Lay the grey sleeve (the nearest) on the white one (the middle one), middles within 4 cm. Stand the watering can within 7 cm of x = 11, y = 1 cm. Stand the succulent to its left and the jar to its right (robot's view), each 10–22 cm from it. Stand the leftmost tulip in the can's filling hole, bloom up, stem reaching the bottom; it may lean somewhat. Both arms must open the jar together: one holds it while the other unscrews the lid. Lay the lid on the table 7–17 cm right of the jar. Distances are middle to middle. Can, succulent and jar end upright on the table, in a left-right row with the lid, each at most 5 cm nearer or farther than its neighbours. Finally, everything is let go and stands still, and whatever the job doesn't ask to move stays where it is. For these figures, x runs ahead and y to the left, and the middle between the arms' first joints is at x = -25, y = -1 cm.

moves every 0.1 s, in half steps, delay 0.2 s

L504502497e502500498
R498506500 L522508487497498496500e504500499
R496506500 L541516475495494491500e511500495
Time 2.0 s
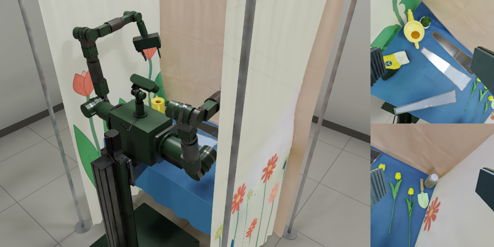C534 R577700596551562559586461467086e505641479 L448697731521594526598479498086e381630646

R498504500 L561526459493492491500e517502492
L575538445491490489500e524502489
L585548434490488487500e528504485
L590556420486484486500e532504484
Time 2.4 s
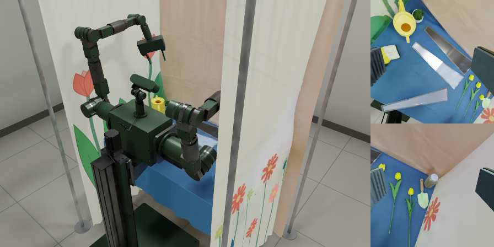C534 R577700596551562559586461467086e505641479 L460702722525594523596473505086e384631644

L592568407482480486500e536506484
L587580398477476487500e541508481
L580588389475472489500e543510481
L571596382475470491500e543512479
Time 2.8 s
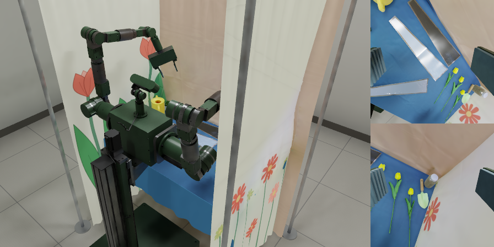C534 R577700596551562559586461467086e505641479 L479717703532593516590465525086e392632640

L557604378472466495500e545514477
L542610374470462496500e547516478
L523614378472458501500e545516477
L504616384471454505500e545518477
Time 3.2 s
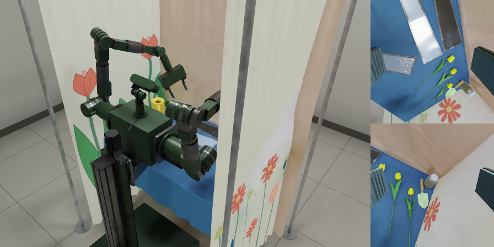C534 R577700596551562559586461467086e505641479 L492740677534594506578469555086e402635635

L487616390473454507500e545520477
L472610402477452509500e541520479
L456608412480450512500e539520481
L445600423484452512500e537520480
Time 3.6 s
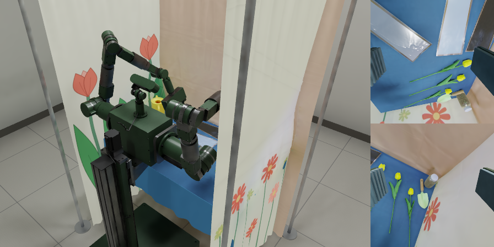C534 R577700596551562559586461467086e505641479 L488768652528596498549488586086e413640630

L439590436488454513500e534520482
L432580447490456513500e532520484
L433568457492460513500e528518487
L434558466496464514500e526516489
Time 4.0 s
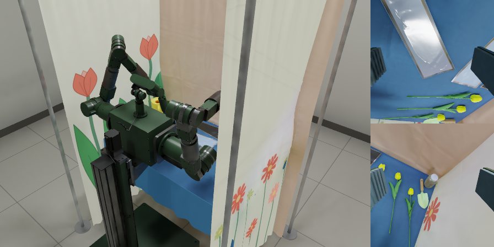C534 R577700596551562559586461467086e505641479 L476786640520598498520498598086e419643626

L440546477499470510500e519514490
L452534484499476508500e515512492
L465522488499482506500e511508495
L481512492500490502500e504504499
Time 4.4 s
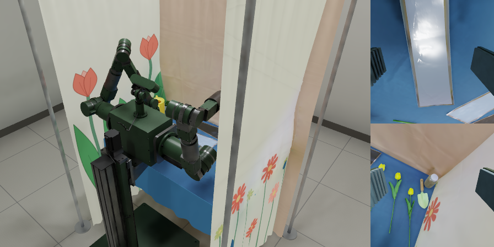C534 R577700596551562559586461467086e505641479 L463797635512599501496500600086e424647624

L497504496e502502500
hold
L502498498
L502496498
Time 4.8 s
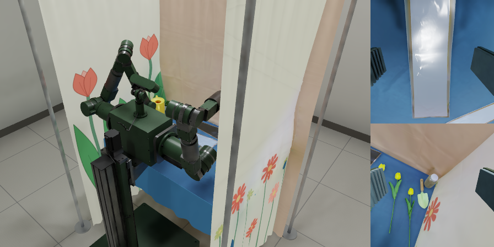C534 R577700596551562559586461467086e505641479 L461799634511599502492499600086e426648623

L502498496
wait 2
L500510500500500502500
L500522500499500506500
L498528500
L498528502500500504500e534518534
L498530500499500506500e532518532
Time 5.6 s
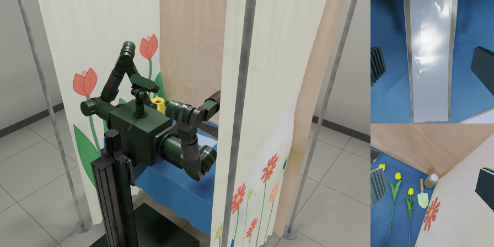C534 R577700596551562559586461467086e505641479 L461802634508600501492499600086e429650624

L498524500
L498522500500500504500
L498526500499500506500
L498528500499500506500
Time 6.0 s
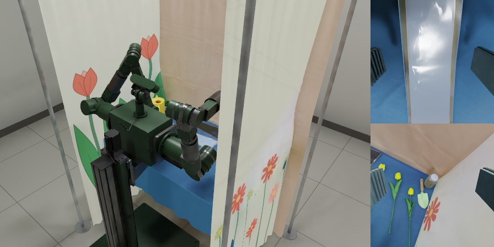C534 R577700596551562559586461467086e505641479 L460808634505600501492500600086e436654630

L496526498
L498522498500500504500
L498520500
L498516500500502504500
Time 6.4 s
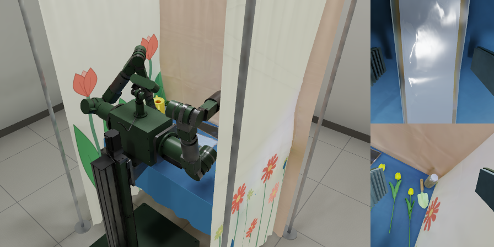C534 R577700596551562559586461467086e505641479 L460813634501600501491499600086e441658635

L500510500
L500508500
L500506498
L500504498
